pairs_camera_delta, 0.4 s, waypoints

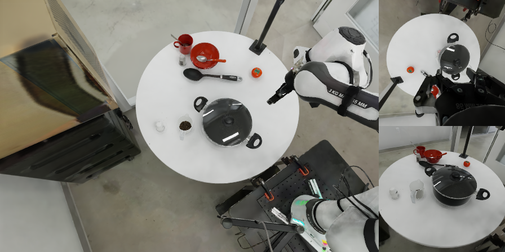R 327 -111 866, -22 34 91, -71 59 -39, 69. Camera 1170, 0 -27 -96

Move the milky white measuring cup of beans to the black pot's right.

position x=-150 y=+29 z=+61 rotation rx=+2.3 ry=+10.1 rz=+6.6 grip=-10
